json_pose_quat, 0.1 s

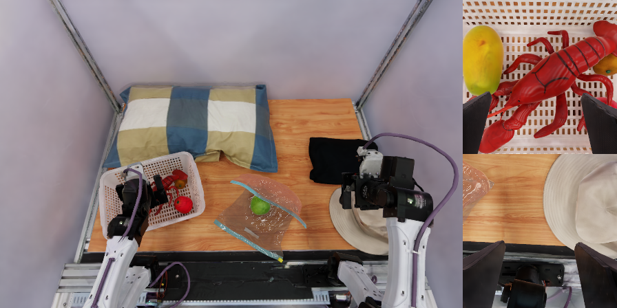R 188 -331 237, 52 2 -86, 5 -100 0, 74. L 253 327 125, 76 20 -62, 28 -96 4, 91. Camera -87 32 985, 50 0 -87, -1 -100 -1
{"right": {"position": [0.188, -0.331, 0.237], "rotation": [0.006, -0.963, -0.024, -0.269], "gripper": 0.074}, "left": {"position": [0.253, 0.327, 0.125], "rotation": [0.046, -0.888, -0.136, -0.436], "gripper": 0.091}}

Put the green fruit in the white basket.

{"right": {"rotation": [0.006, -0.963, -0.024, -0.270], "gripper": 0.075}, "left": {"position": [0.255, 0.290, 0.154], "rotation": [0.019, -0.869, -0.152, -0.471]}}
